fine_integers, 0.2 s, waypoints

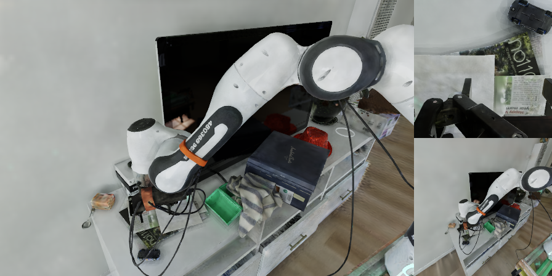R 484 499 94, 0 -1 -100, 10 99 -1, 84. Camera -54 601 727, 75 -39 -53, -45 -89 2
48373,49868,9390,-1630,-31369,147,8447

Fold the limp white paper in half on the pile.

49833,48782,7735,-1510,-31380,135,4384
